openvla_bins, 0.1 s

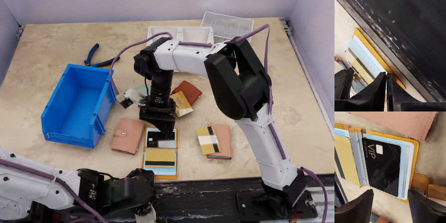R -1 55 759, -14 86 50, 1 -50 87, 48. L -47 183 693, 55 10 83, -64 68 35, 0. Camera 702, 0 -53 -85

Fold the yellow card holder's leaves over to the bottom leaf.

128 129 127 128 128 128 146 128 128 128 128 128 128 0
